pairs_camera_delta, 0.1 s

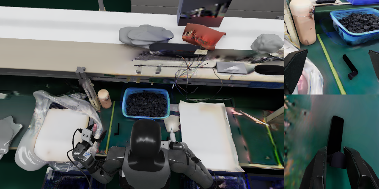R 93 309 1041, -74 11 66, 3 -98 20, 22. L -243 194 947, 43 -60 67, 90 35 -27, 82. Camera 1074, 2 -51 -86

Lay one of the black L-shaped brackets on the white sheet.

R: position x=+16 y=-33 z=-42 rotation rx=+0.1 ry=+3.0 rz=+6.2 grip=-22 | L: position x=+0 y=+0 z=+0 rotation rx=+0.1 ry=+0.0 rz=+0.1
